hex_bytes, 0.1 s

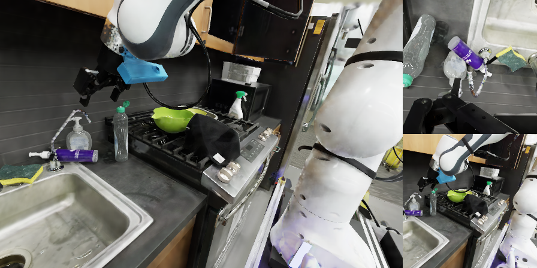R -264 149 502, -44 88 20, -41 0 -91, 88. Camera 440, 6 37 93, 99 -15 0

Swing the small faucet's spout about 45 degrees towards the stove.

800800800800800800008
